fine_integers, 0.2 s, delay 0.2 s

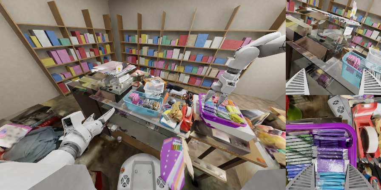R 366 -481 187, 0 0 -100, 49 87 0, 69. L 236 260 208, 95 0 -33, 11 -95 31, 119. Base. Camera -95 26 593, 80 0 -60, 1 -100 2
36589,-48127,18725,-7969,-30382,-37,6924,23604,26002,20820,23822,4025,16989,11886,0,0,0

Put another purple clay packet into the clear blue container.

36572,-48228,18088,-7976,-30365,-2,7114,23622,26000,20801,23831,4028,16973,11873,-16,-14,2
